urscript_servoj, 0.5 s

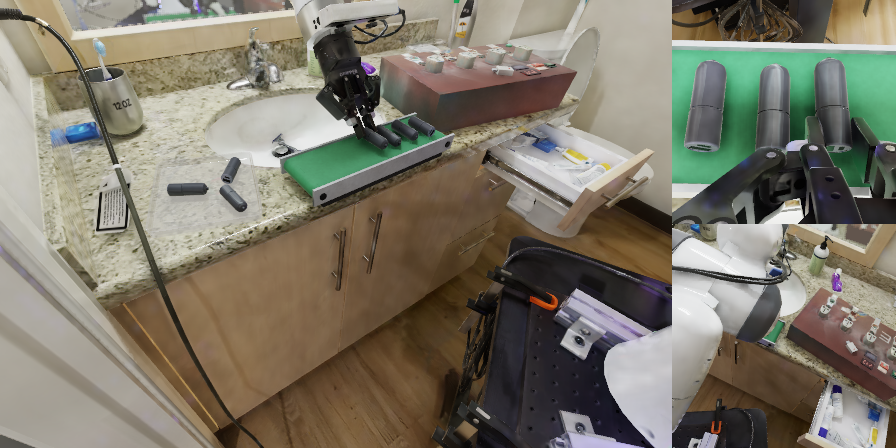R joints -39 50 23 -72 -11 75 10, 205 502 63, -31 -62 -72, -89 45 0, 21. Camera -309 314 354, 65 30 -70, 45 -89 4
servoj([-0.6816, 0.8683, 0.4062, -1.2490, -0.1856, 1.3058, 0.1720])
rq_move(193)

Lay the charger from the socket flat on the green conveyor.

servoj([-0.6816, 0.8683, 0.4062, -1.2490, -0.1856, 1.3058, 0.1811])
rq_move(149)
